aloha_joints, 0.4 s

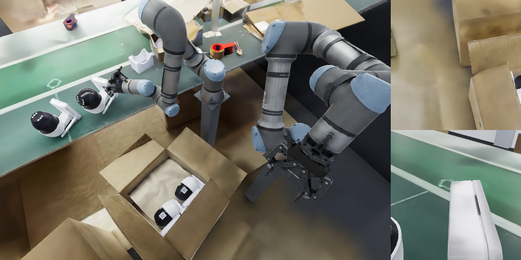R joints -91 -122 -135 37 32 25, 483 -643 136, 40 -85 -34, -87 -47 15, 25. L joints -44 -52 -110 -85 69 42, 374 339 438, 51 3 -86, 1 -100 -3, 88. Camera 656 313 995, -35 -40 -85, -75 66 0
[-0.760, -0.910, -1.916, -1.478, 1.213, 0.732, 1.00, -1.592, -2.128, -2.351, 0.652, 0.566, 0.443, 0.29]

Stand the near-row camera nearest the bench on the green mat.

[-0.760, -0.910, -1.916, -1.478, 1.213, 0.732, 1.00, -1.594, -2.140, -2.347, 0.666, 0.568, 0.440, 0.00]
